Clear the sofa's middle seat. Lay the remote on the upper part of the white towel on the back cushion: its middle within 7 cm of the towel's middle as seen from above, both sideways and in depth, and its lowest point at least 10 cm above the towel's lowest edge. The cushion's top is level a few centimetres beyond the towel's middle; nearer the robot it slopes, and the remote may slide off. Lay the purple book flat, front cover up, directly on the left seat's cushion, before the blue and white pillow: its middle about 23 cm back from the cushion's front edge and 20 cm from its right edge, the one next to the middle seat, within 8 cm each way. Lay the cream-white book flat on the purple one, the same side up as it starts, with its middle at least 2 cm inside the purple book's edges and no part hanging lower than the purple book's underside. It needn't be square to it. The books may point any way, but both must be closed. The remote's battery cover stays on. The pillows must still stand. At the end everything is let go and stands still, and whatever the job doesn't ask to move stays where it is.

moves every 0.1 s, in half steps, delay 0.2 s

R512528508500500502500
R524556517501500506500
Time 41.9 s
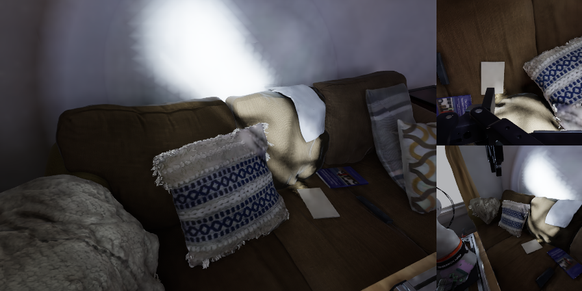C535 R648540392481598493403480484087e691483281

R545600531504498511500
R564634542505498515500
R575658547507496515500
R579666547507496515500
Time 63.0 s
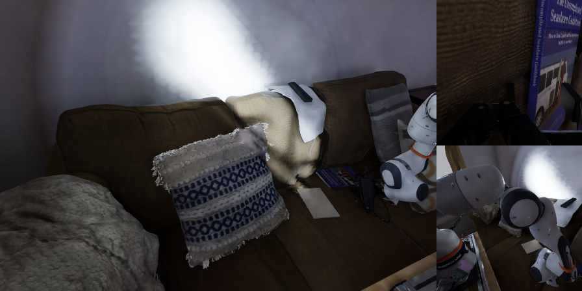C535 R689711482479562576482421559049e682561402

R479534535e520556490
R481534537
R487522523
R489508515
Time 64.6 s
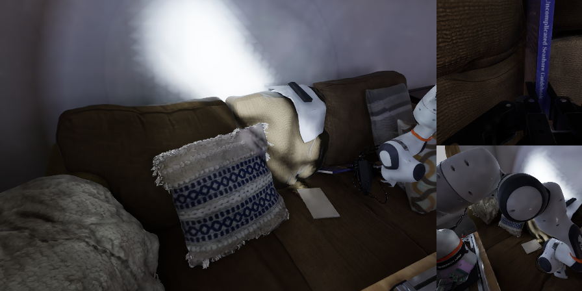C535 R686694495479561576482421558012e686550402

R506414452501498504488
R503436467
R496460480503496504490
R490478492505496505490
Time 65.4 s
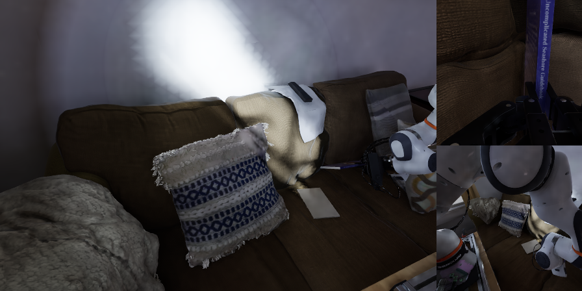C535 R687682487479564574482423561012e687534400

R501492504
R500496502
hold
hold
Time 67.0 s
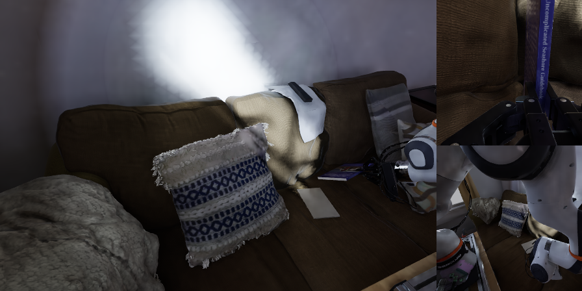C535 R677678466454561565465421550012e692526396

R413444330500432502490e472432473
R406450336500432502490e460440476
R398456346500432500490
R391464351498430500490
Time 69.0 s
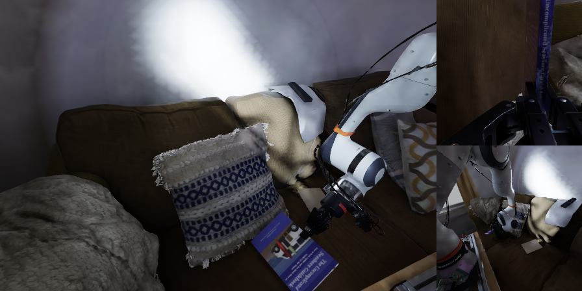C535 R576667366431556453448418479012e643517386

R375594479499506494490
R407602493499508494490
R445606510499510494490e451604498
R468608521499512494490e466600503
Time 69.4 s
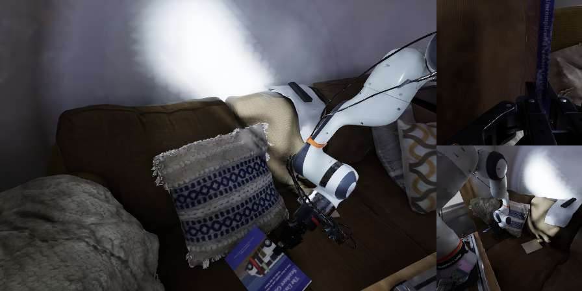C535 R555674356434556450449418476012e632527383

R488602529501512494490
R496594531501510494490
R503588532501508496514
R509584531501506496505
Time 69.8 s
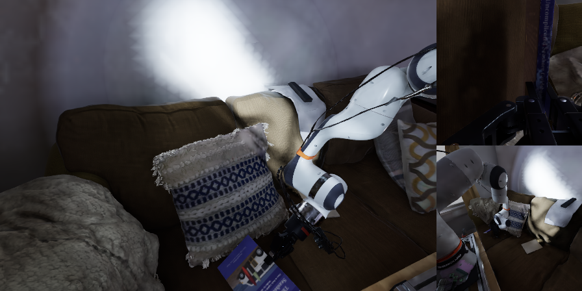C535 R552685356434556450448418477012e627537384

R514586528502506498519
R520590526502504498511
R519590525502504498515
R521590522500502498505
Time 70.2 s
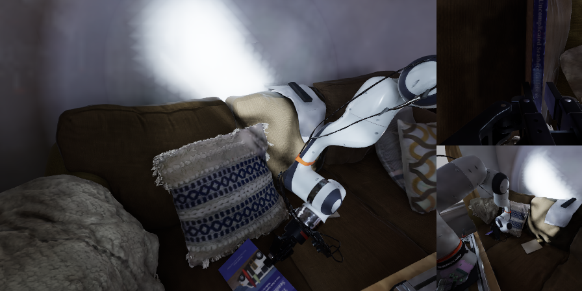C535 R554693358433557452446418478024e627544385

R512572518
R507556515
R501542512
R500534510
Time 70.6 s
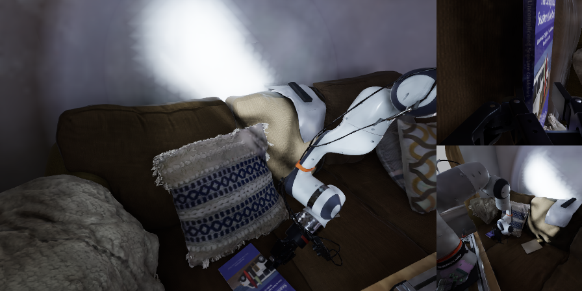C535 R556700360433557452446418478034e627550386

R500530510
R502530508
R503528505
R503522504
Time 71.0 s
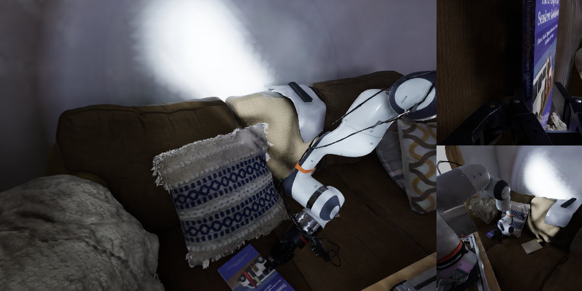C535 R556702361433557452447418478034e627552386

R500514502
R498504500
hold
R498496500
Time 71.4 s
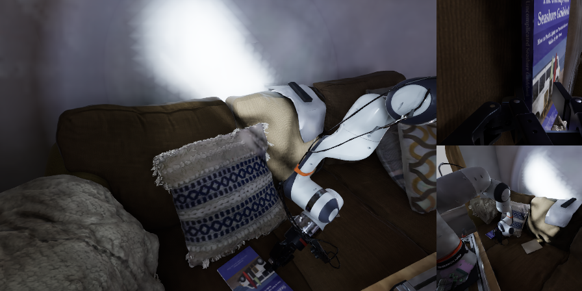C535 R557705361433557452446419478034e627555385

R500496500
R502496500
R502496500
R502496500
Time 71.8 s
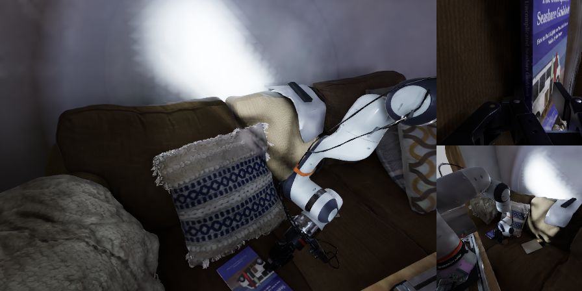C535 R556705362433557452446419479034e626555385

R502496500
R502496500
R502496500
R502496500
R502496500
R502496500
R519494510
R536492523
R555466537
R567442547
R581416554
R589396555500504502500
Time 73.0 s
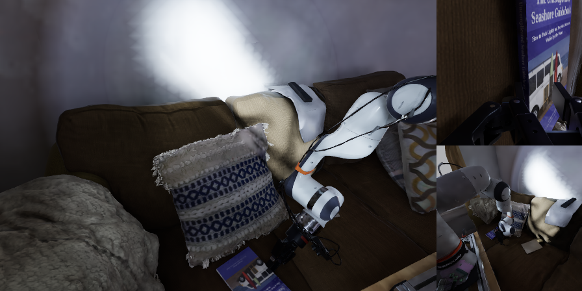C535 R560704364434558452445419478034e628552386

R611396560502508500512
R630400563502510498512
R647410567504510497520
R658418571505512497511
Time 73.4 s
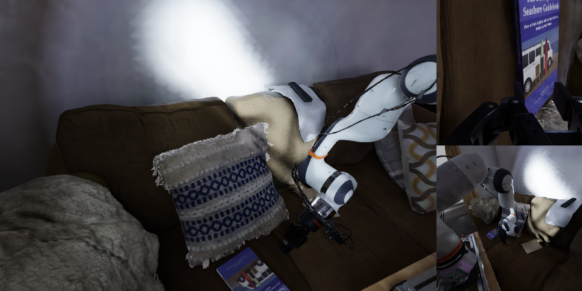C535 R572693374434559454444420478041e635540390

R661426574506514499520
R659428575508514498512
R655436584510514498518
R648442591510516498510
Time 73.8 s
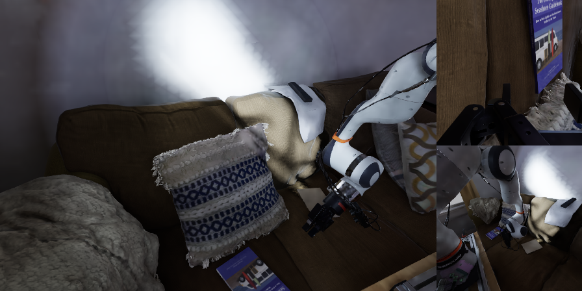C535 R595684387433563460439423481061e646527392

R638454604512516498514
R632464613511518496507
R623478625511520496510
R616488635511522494500
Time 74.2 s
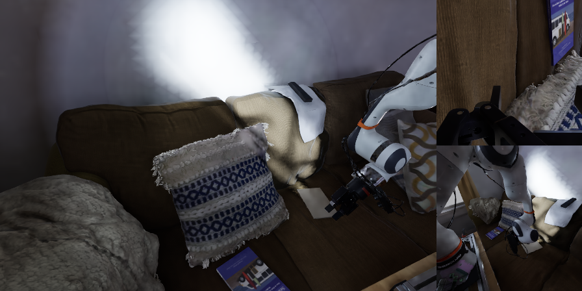C535 R619677402433567469435426483079e657519392

R604502646511522494500
R598514653511522494500
R581524642511520494500
R568534629509518494500
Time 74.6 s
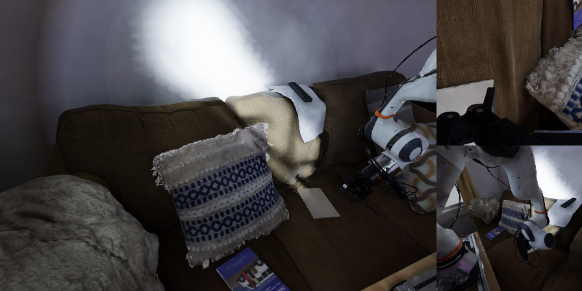C535 R637674421433572480429431487086e664516393

R549542598507512496500
R536544576505510497500
R522540548
R512534530
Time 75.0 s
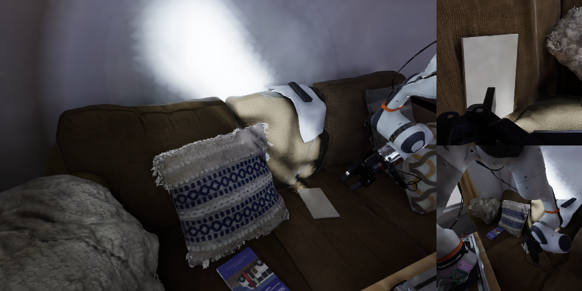C535 R647674438435575490426434491086e668519395

R508528519
R505524515
R504522511
R504516509
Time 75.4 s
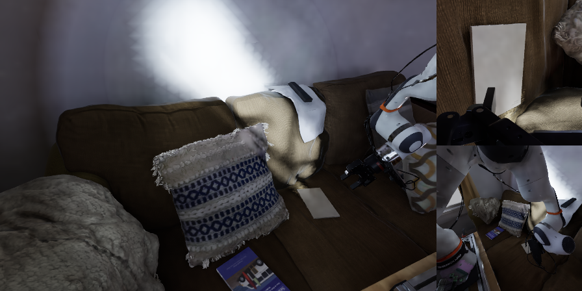C535 R649676442435576492425435491086e669522396

R501508506
R496502503
R494496501
R494494499
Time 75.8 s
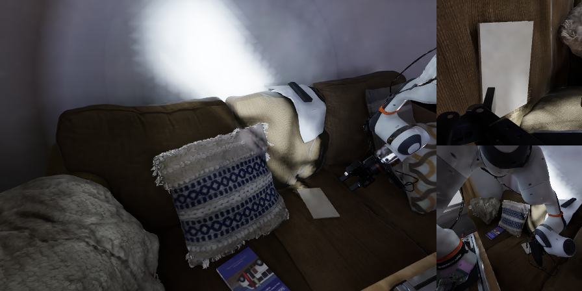C535 R650679443435576492425435492086e669525397

R496494499
R500494498
R502494498
R502496498
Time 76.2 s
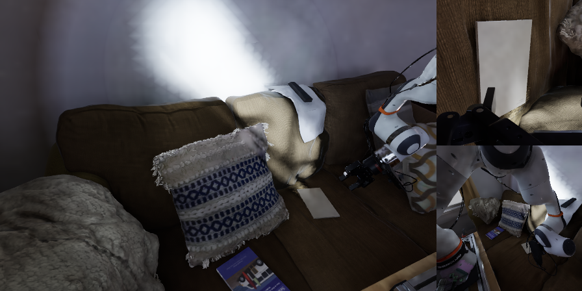C535 R649679444435575492425434492086e669525397

R502496498
R500496498
R499496496
R499496496
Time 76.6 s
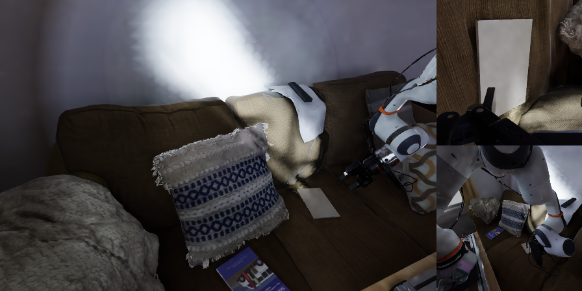C535 R650679444435575493425434491086e669525397

R500524500499500504486
R502554502498500509486
R503564504498500511488
R504588507497500513481
R503604514497500517482
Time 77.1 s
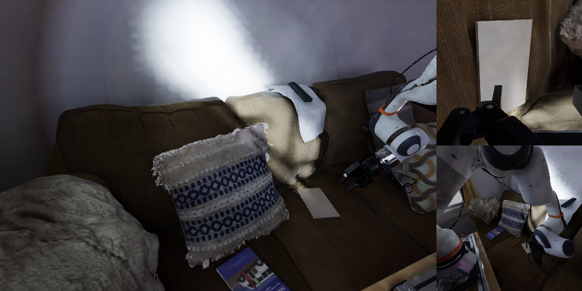C535 R650680443434575493426433491072e670527398

R501604516497498517485
R502612518497498517481
R502618518497498517487
R499592516499498513487
